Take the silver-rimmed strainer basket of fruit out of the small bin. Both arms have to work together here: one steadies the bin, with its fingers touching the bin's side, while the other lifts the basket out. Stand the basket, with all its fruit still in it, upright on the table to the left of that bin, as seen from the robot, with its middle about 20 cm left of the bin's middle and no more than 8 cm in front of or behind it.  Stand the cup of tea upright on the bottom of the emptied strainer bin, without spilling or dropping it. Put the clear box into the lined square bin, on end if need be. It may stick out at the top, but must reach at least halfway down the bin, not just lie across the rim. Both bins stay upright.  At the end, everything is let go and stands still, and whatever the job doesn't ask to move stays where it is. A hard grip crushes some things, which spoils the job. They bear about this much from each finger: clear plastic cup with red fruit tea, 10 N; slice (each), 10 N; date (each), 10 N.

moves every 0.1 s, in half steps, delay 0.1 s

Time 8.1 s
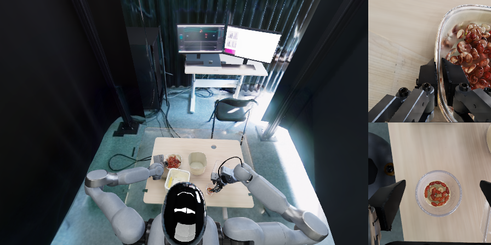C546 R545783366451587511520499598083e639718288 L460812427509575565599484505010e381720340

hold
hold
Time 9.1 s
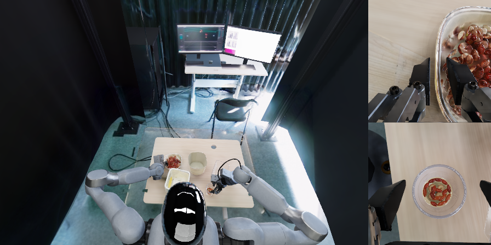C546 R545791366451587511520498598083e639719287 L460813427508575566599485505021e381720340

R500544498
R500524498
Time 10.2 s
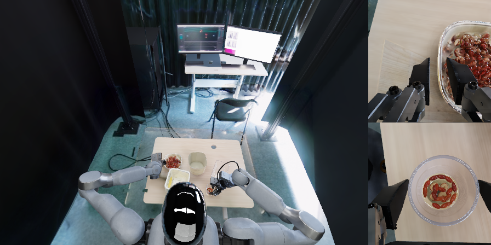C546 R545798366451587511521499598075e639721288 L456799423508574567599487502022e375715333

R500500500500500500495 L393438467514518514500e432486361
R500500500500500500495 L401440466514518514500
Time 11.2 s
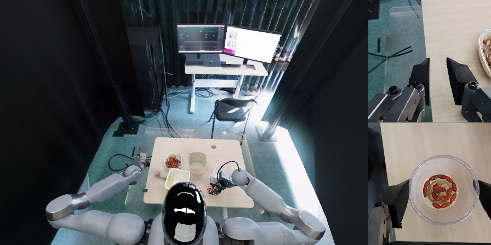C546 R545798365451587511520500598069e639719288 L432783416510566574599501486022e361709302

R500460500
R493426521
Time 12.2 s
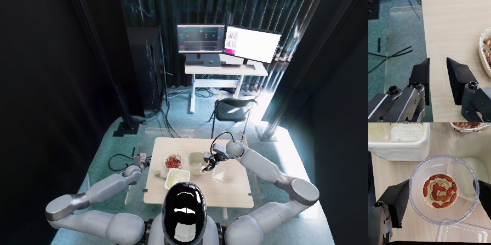C546 R532761394451586510519500598069e630690319 L431783416510566574599501486022e361709301

R459500626
R471500594
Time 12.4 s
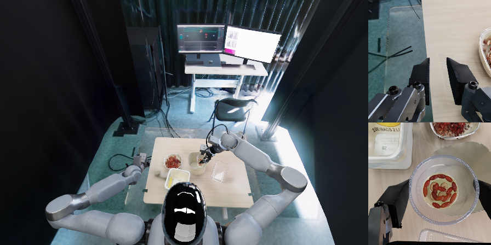C546 R527761407452587510519500598069e623687330 L431783416510566574599501486022e361709301

R482498565
R494500531e478480517
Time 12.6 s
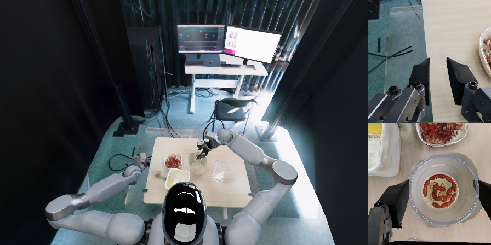C546 R525761415452587510520500598069e617686337 L431783416510566574599501486022e361709301

R497498510e491480505
R505498505
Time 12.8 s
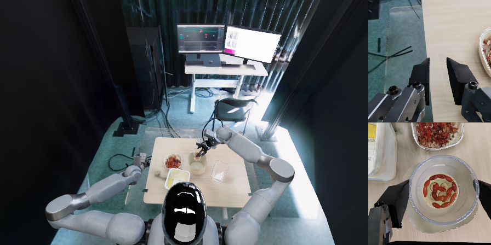C546 R524761417451587510520500598069e615685339 L431783416510566574599501486022e361709301

R502498504
hold
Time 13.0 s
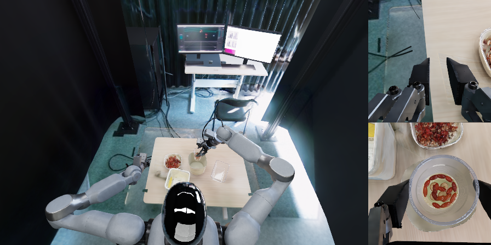C546 R524761418451587510520500598069e615685339 L431783416510566574599501486022e361709301

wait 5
R500514500
R500530500
R500570496
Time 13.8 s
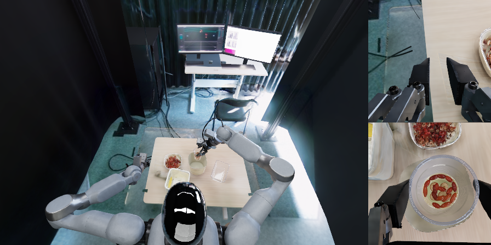C546 R524762418451587511521499598069e615685339 L431783416510566574599501486022e361709301

R500602496e496528513
R501620490e492534515
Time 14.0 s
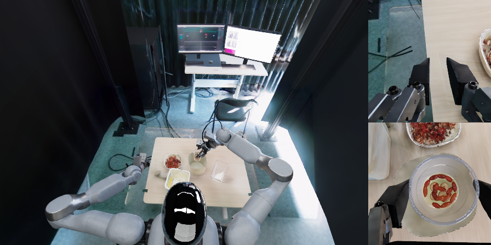C546 R524769419451586512521499598069e615688340 L431783416510566574599501486022e361709301

R503620492
R503592496
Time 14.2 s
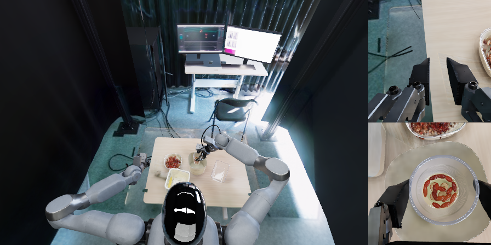C546 R524781418451587511520499598069e614691341 L431783416510566574599501486022e361709301

R503564496
R500534500
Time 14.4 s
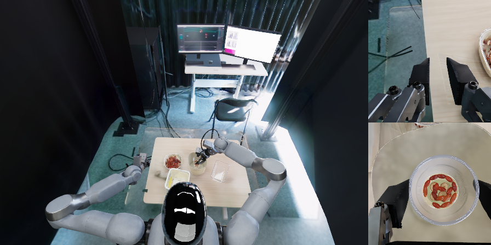C546 R524790418451587510520500598069e613695343 L431783416510566574599501486022e361709301

R502526498
R500520498
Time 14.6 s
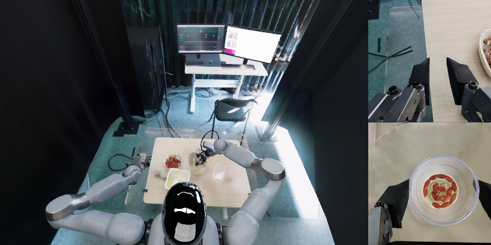C546 R524793418451587511520500598069e613696343 L431783416510566574599501486022e361709301

R500520498
R500512498
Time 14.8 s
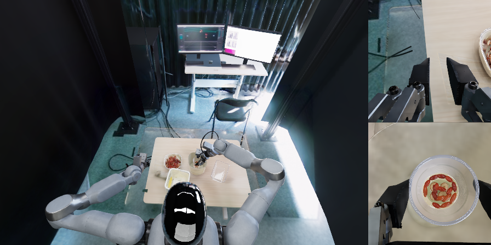C546 R524794418451587511521500598069e613697344 L431783416510566574599501486022e361709301

R502506498e496490502
Re496490502
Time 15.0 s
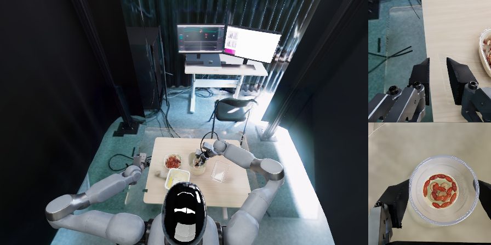C546 R524795418451587510521500598069e613697344 L431783416510566574599501486022e361709301

hold
hold
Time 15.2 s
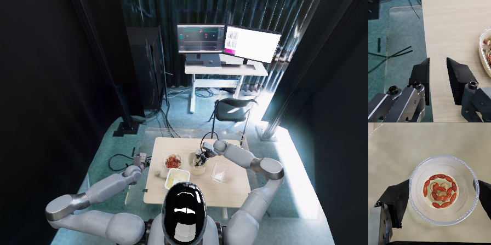C546 R524796418451587510520500598069e612696344 L431783416510566574599501486022e361709301

hold
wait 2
R500500500500500500513
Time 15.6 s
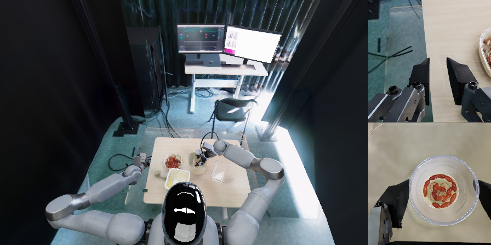C546 R524796418452587510520500598069e612696344 L431783416510566574599501486022e361709301

R500500500500500500513
R500500500500500500510
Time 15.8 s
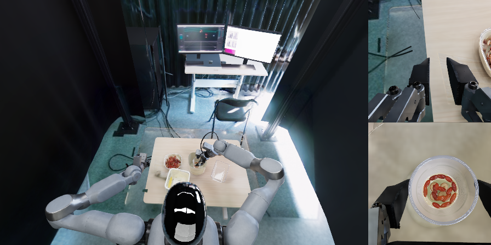C546 R524796418452587510520500598076e612696344 L431783416510566574599501486022e361709301

hold
hold
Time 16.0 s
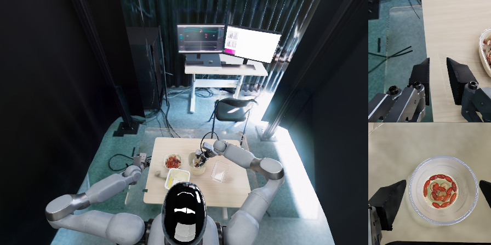C546 R524796418452587510520500598082e612696344 L431783416510566574599501486022e361709301

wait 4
R500484500
R500470500
